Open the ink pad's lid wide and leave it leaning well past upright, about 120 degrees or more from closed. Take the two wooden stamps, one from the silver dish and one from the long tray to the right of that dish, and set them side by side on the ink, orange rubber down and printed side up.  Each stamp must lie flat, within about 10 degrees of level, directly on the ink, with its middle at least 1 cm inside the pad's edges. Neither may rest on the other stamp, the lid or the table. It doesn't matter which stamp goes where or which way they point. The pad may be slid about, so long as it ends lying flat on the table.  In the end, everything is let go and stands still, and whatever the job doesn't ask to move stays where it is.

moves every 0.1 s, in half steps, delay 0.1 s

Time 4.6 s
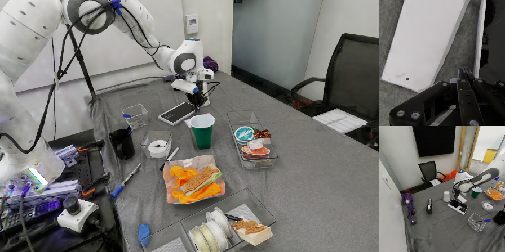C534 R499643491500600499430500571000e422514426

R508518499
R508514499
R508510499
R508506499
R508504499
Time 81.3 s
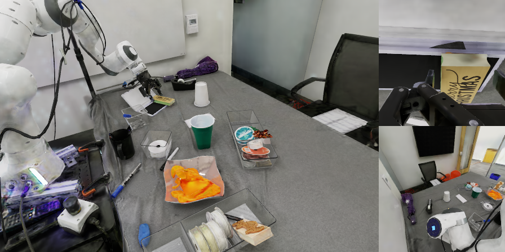C534 R444643531545585473551501586074e376518458

R496502501
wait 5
R496472499
R494444501
R490410501498500500510
R486382500498500500510
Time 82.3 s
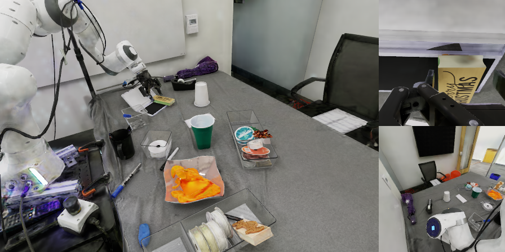C534 R443642532545585474551500586074e376518458

R485358490494500501508
R485344482492498501500
R486358474492498501500
R487378467492498503500
R489422463490500503500
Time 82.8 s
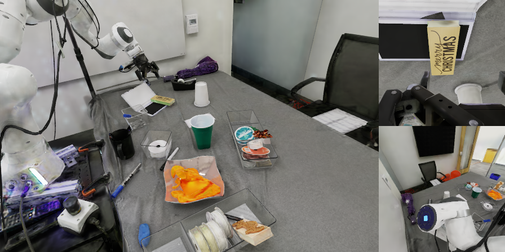C534 R443618537546586476551497586084e374507453

R491456463490500501500
R491482465490500501500
R492494469490498501500
R492494471492498501500
R493490475492498501500
